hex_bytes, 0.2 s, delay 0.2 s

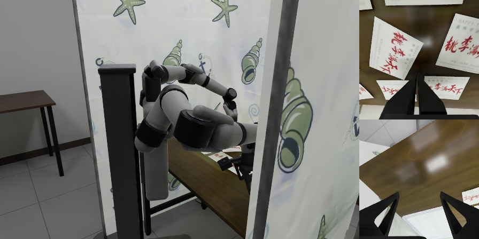R 242 536 782, -1 100 -2, -14 1 99, 89. L 286 594 1298, -3 100 -8, -49 6 87, 3. Base. Camera 616, 0 34 94, 100 0 0

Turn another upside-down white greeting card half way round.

80080080080080080002E82E7ED7F88128217D5FA8800800800
